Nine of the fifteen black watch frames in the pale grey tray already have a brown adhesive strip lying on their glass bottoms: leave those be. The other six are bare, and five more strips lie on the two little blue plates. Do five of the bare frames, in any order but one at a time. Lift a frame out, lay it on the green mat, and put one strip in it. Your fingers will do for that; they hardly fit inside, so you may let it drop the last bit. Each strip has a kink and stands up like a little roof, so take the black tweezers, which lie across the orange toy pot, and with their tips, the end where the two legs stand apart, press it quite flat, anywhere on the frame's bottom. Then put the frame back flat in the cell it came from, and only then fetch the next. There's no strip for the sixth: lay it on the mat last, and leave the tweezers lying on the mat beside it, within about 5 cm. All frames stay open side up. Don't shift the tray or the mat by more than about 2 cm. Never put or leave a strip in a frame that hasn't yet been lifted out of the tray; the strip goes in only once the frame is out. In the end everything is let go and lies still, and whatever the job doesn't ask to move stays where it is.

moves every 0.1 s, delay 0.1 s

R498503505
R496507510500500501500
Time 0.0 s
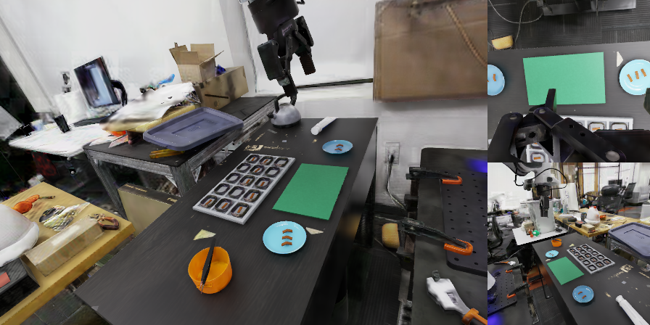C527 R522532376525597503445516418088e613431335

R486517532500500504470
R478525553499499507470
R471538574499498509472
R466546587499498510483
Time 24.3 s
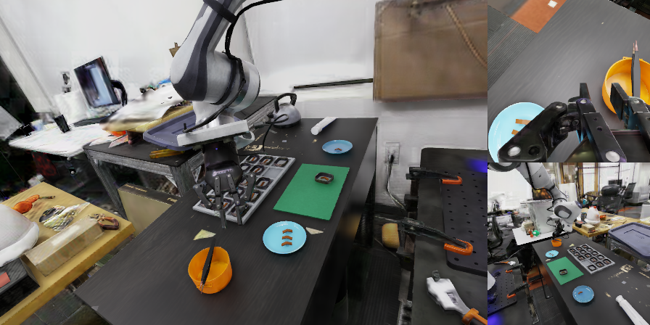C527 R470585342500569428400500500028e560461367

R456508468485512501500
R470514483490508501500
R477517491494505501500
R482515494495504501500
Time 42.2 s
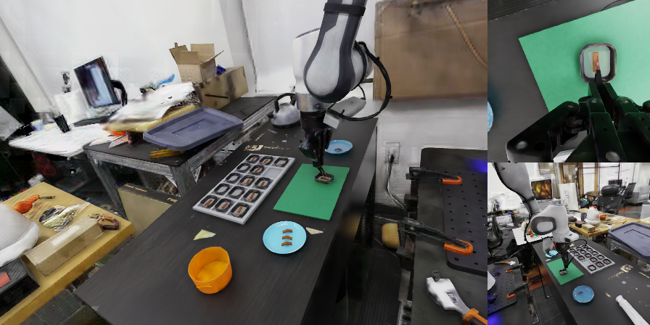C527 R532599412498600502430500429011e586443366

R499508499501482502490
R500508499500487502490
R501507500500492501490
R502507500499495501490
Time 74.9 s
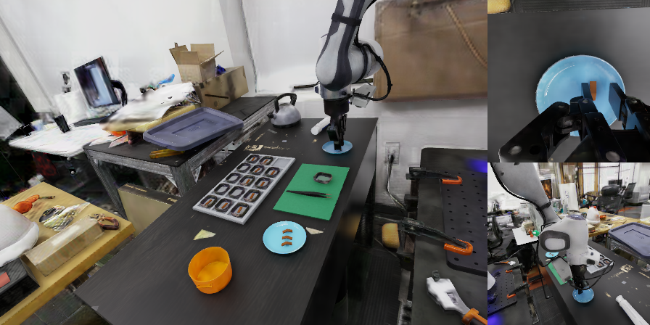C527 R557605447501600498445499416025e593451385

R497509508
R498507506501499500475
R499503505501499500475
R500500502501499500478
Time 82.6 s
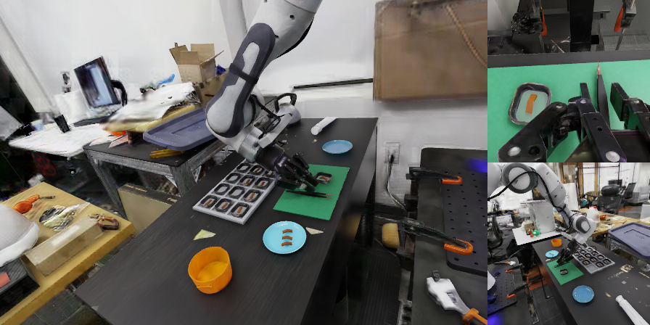C527 R525603392570560460448504415028e555480380

R493494496495501501500
R494494496495501501500
R494494496495501501500
R494495495495501501500
R495497495496501501500
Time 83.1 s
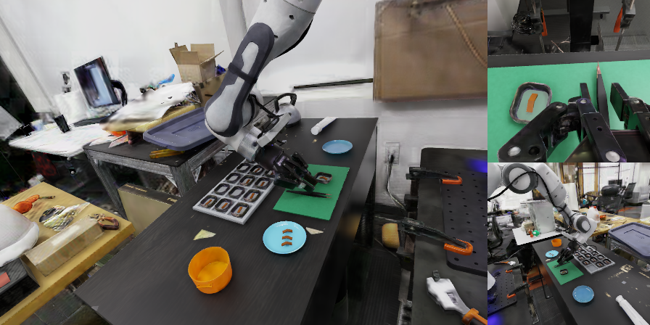C527 R524602392570559460448503415028e555480381

R497499496497501501500
R499500498
hold
hold
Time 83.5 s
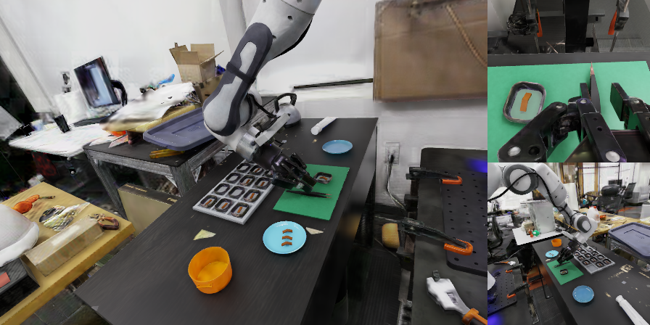C527 R523602392569559458448501415028e555481381

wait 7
R501500499500498500500
R502500499
R504501498500496500500
R506503498500495500500
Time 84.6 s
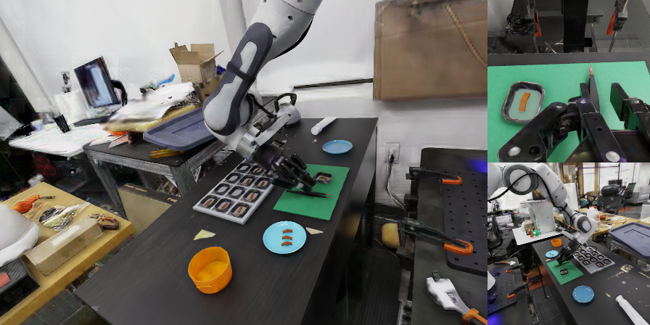C527 R523602391569559457447499415028e555481381

R506506498501496499500
R506509499501496499500
R506511501501497500500
R505513502502497500500
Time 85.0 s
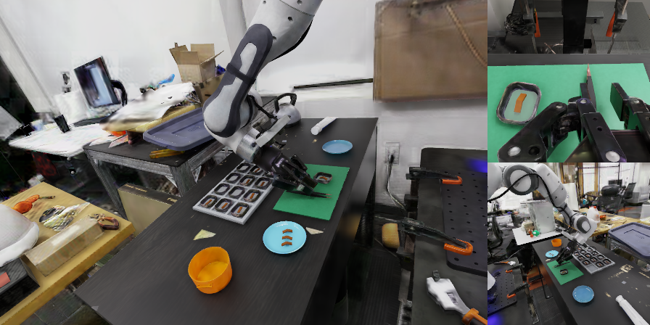C527 R524603390570558457448499414028e555482381

R504513504502497500500
R503514505502497501500
R502513505503497501500
R502512506503497501500
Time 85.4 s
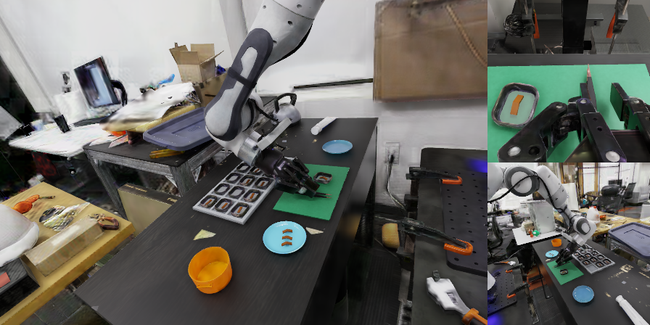C527 R525605389570557457448498414028e554483381

R501510506503497501500
R501508506503497501500
R501508507503497501500
R500508507503497501500
R500508507503497501500
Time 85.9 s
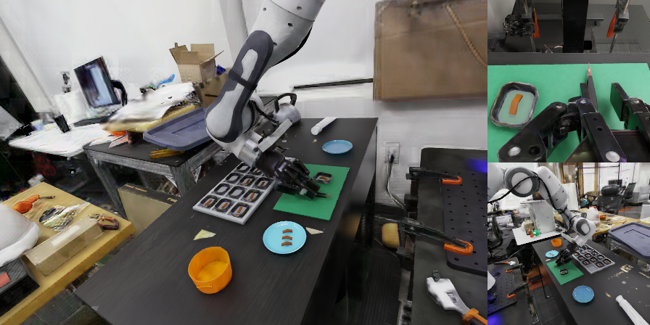C527 R525605389570557457449499414028e554483381

R500506505502498501500
R501504503502498501472
R501501502501499500472
R503499500500499500475
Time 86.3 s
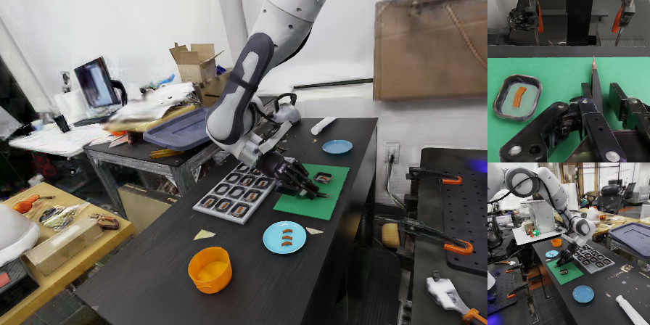C527 R525607391571558460451500413014e554484381

R505498498500500500486
R505490498500500500489
R505482498500500500489
R506466501501501502489
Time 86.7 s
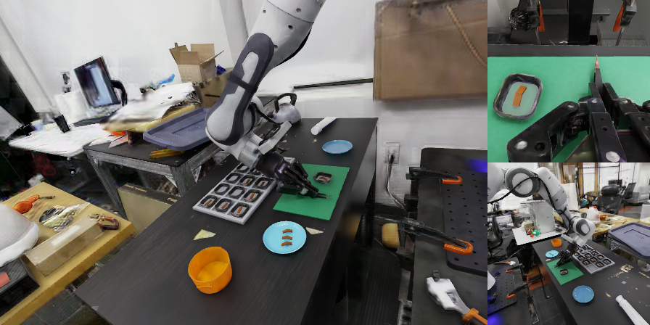C527 R525607391571559460451500413010e554482381

R506450503503502505490
R509444512508506513490
R512443519512510520490
R517457523516513526490
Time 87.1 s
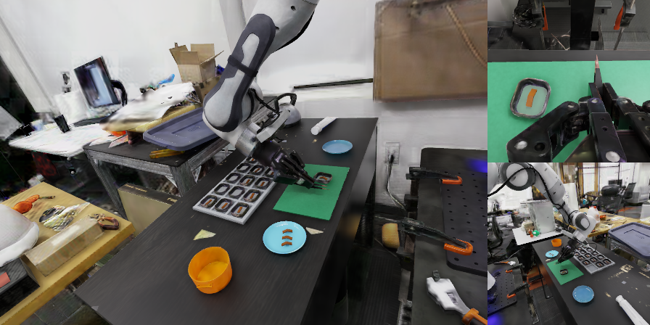C527 R522597396564568464449502414010e560472379

R522469524518516529490
R525481521520516530490
R526487519521516529490
R526490516522516528490
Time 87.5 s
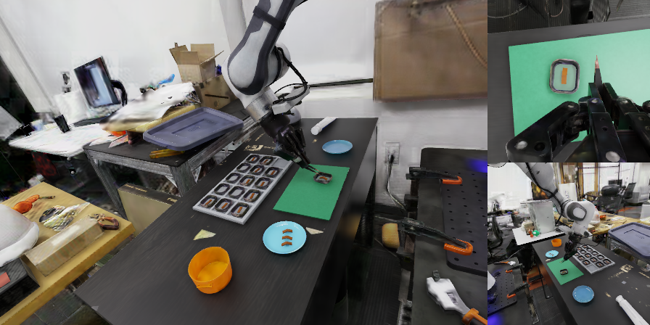C527 R524593408535590474438502421010e574454374

R524490516522516526490
R521491509518514521490
R519493504513512515490
R514498497507509509490
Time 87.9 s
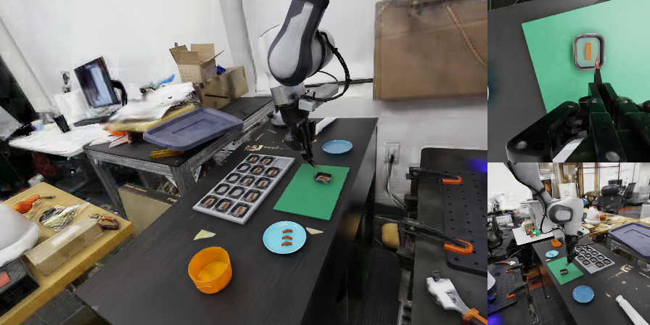C527 R527592415511599491430501428010e584445369

R510504494503507505490
R507505494501506502490
R506506495500506501490
R505505496501505502490
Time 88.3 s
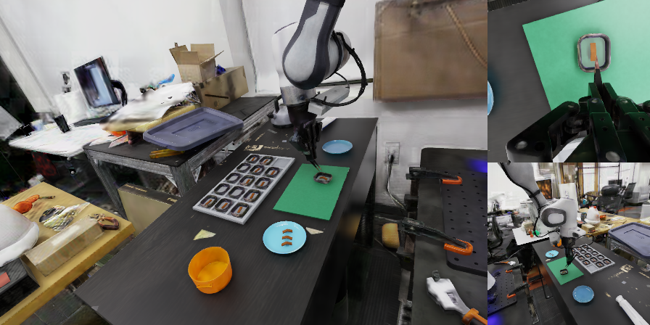C527 R529594415507600494429501429010e586443367

R505505496502505503490
R506504496502505503490
R506502496501505502490
R506501496500505501490
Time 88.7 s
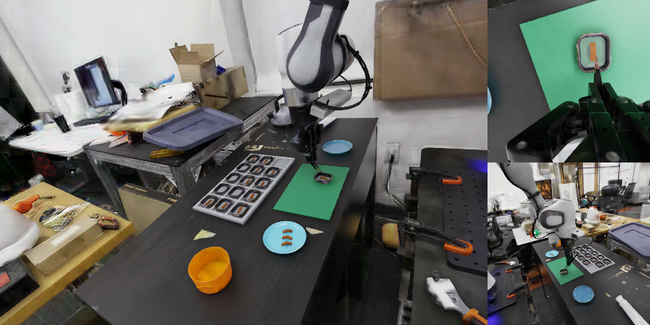C527 R529595415504600496429500430010e586443367

R505499497500505501490
R505499497500504500490
R505499497500504500490
R504498498
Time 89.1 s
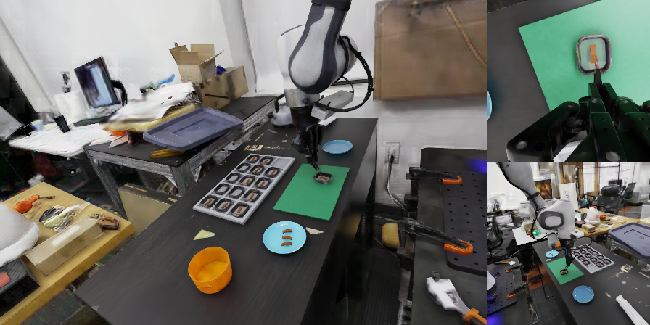C527 R529596414504600496427500431010e586443367

R503497499
R502496500
R501496500
R500497499
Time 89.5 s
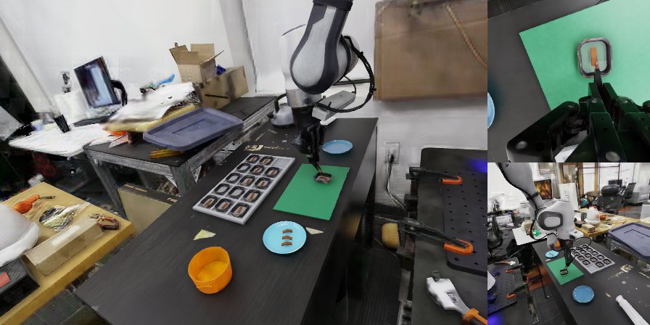C527 R530596414504600496426500433010e586443367

hold
hold
hold
hold
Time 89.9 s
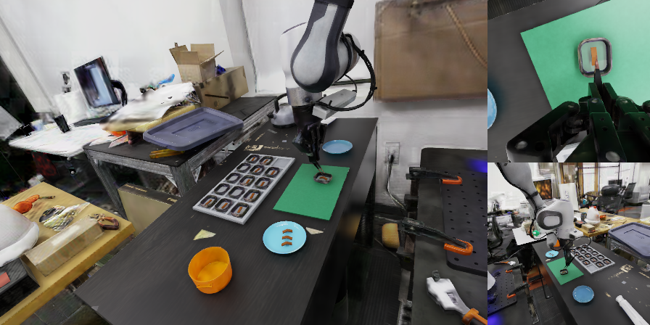C527 R530595414504600496426500433010e587443367

hold
R499501499
R499502499500499501490
R500503499501499502490
R500504500
R500504500
R501504501502499502490
R501504501502499502490
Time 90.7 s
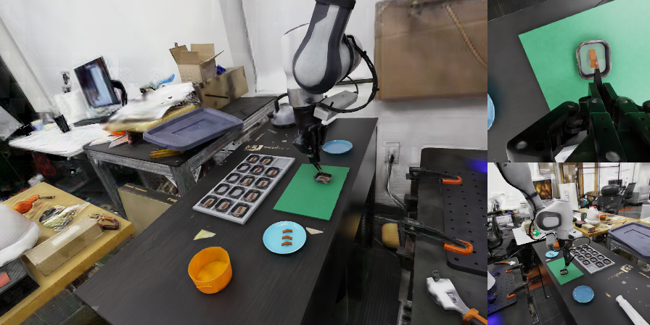C527 R530596413503600497426500433010e586443367

R501505501502499502490
R502506500502499502490
R502506501503499503490
R501507501503497503490
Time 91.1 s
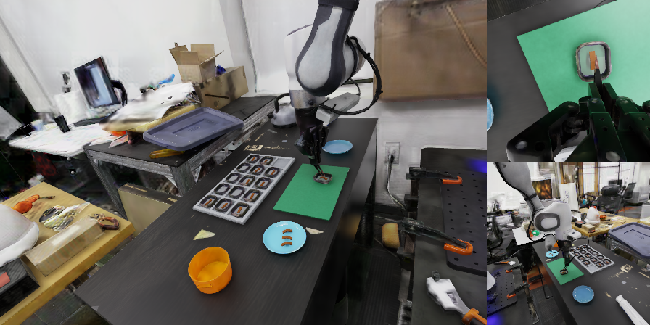C527 R531597413501600498426499433010e586443367

R501508501503494504490
R501507501503490503490
R500508501503486503490
R500507501502483502490
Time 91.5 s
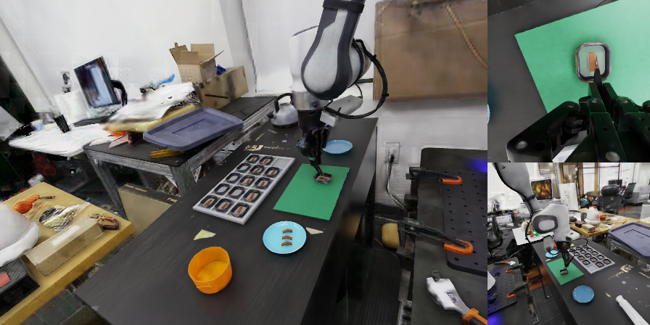C527 R531597412498600501429499429010e587443367

R500507500502482502490
R501507501501486501490
R502507502501490501490
R502507502501493500490
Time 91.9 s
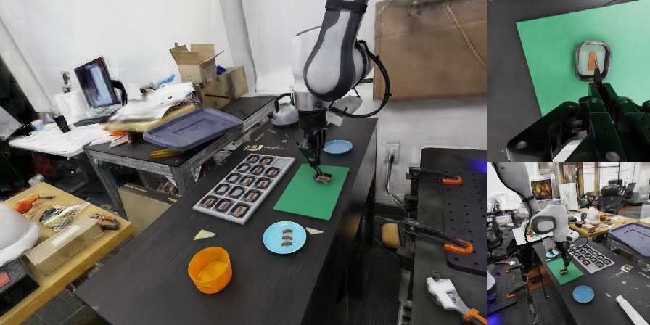C527 R530598412496600501438498421010e587443367

R502507502501495500490
R503507502501496500490
R503507503501496500490
R503507503
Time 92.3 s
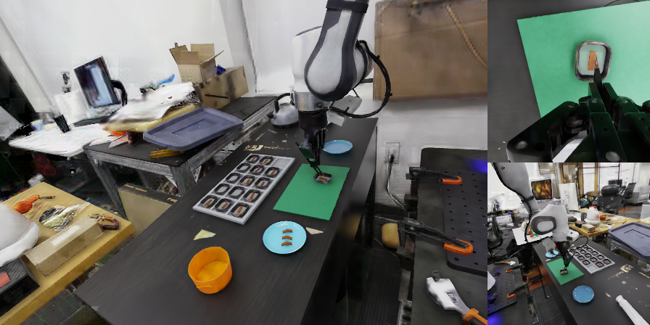C527 R530598412496600501440499420010e587443367

R503506503
R503507503
R502504501
R501502500
R501497500
R501492500
R500489501499501497490
R500487504498505495490
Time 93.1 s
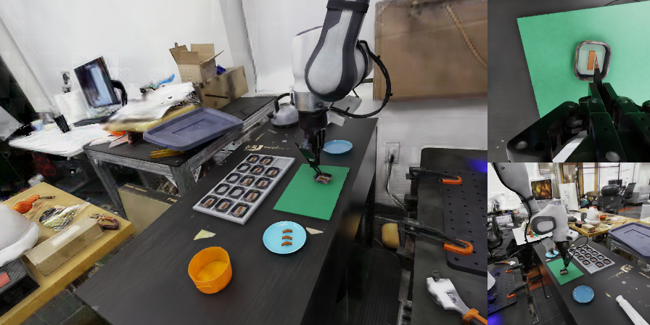C527 R530597411496600501441499419010e587442367

R499487507495510491490
R496488512492515489490
R494492514492515489490
R493496514492514490490
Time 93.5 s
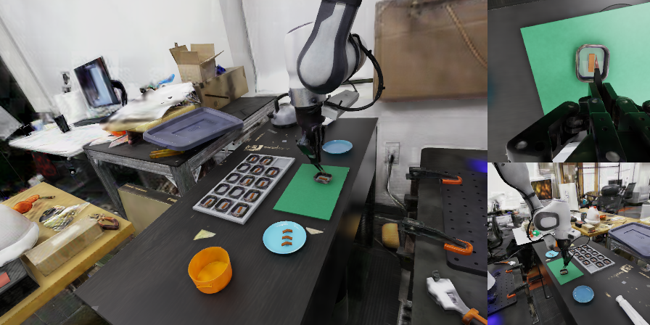C527 R531594413504600496433499426010e588442367

R493502510494511493490
R493507507496508495490
R494509505497505497490
R495508503498503497490
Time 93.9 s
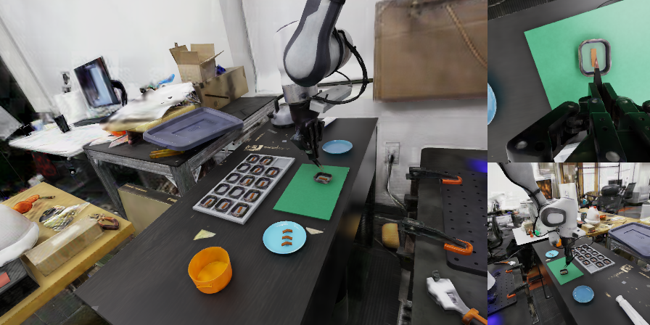C527 R530593414507599492428500431010e587443368

R496506502502503501490
R497505501506502504490
R497503501506502504490
R500503499504502503490
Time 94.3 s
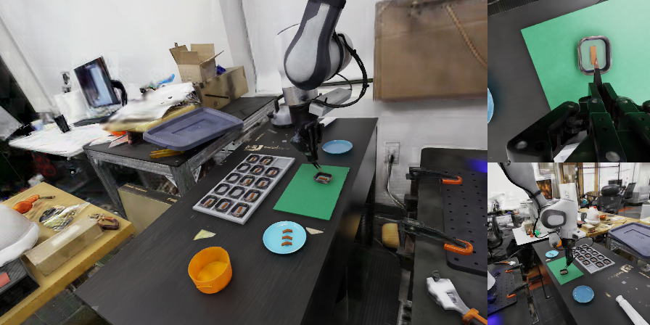C527 R529596415505600494427499432010e586444369

R501500500503502501490
R500498502
R499497502
R499496502
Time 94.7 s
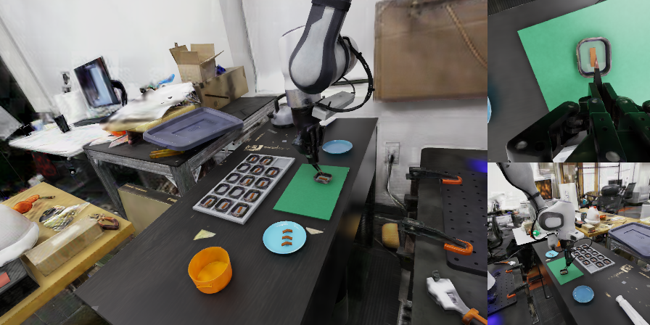C527 R530596414503600495426499432010e586444368

R499497501
R500497501
R501498501
hold
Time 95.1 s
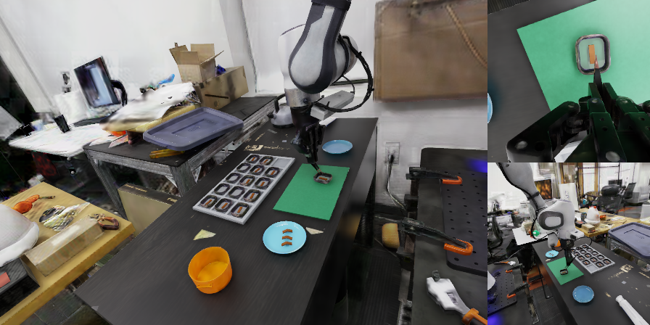C527 R529595414503600496426500433010e586443368

hold
hold
hold
hold
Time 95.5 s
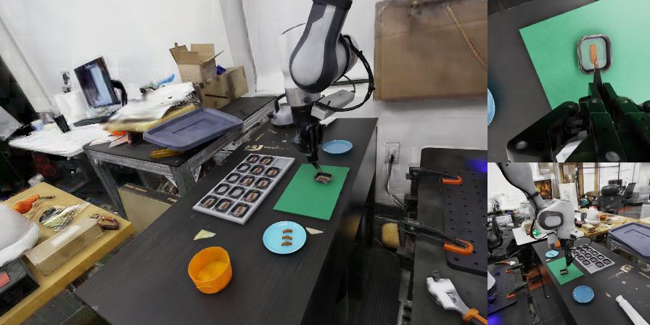C527 R529595415504600496426500433010e586443367

hold
R500502500
R500503499500500501490
R501504499
R501505499501500502490
R502505499
R502505499
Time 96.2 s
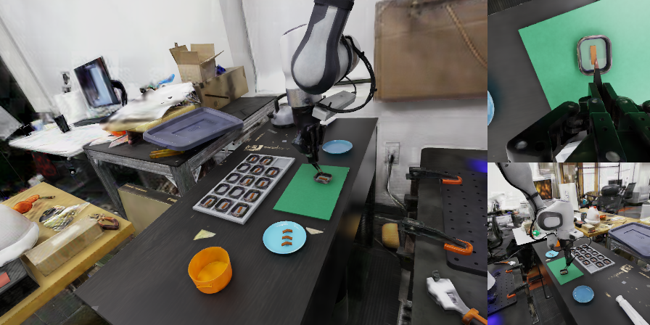C527 R530596414502600497426500433010e586443367

R502505499501500501490
R502505500501500502490
R502506500
R502506499501500502490
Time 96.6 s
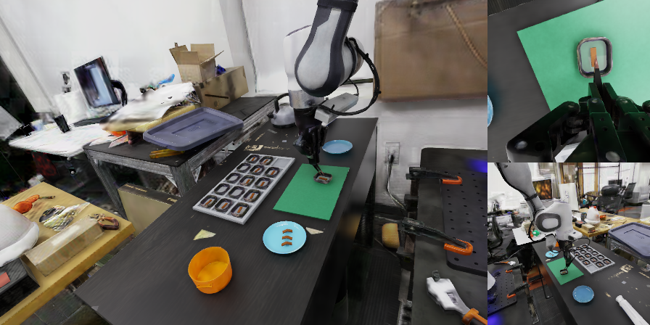C527 R530597414501600499426500433010e586443367

R502507499502497502490
R501507499502495502490
R501507499502490502490
R500507499501487502490
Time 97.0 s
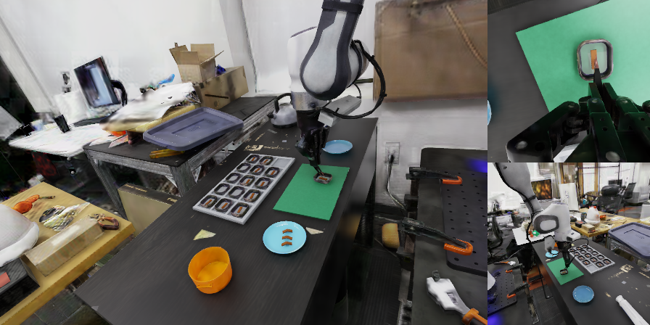C527 R530598413499600501428500431010e586443367

R500507499501484502490
R500507498500482501490
R501507499499486501490
R502507499499491501490
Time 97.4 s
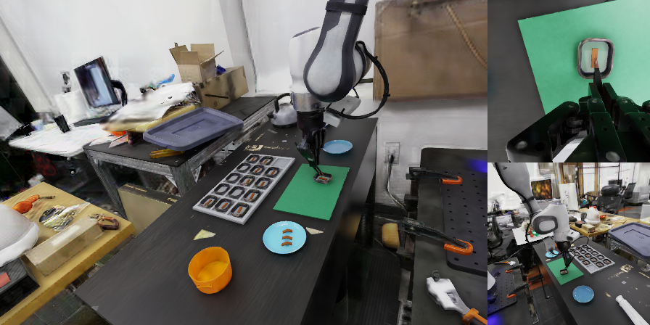C527 R530598413497600502438500421010e586443367

R502507500499495500490
R502507500499496500490
R502507500499497500490
R502507500499497500490
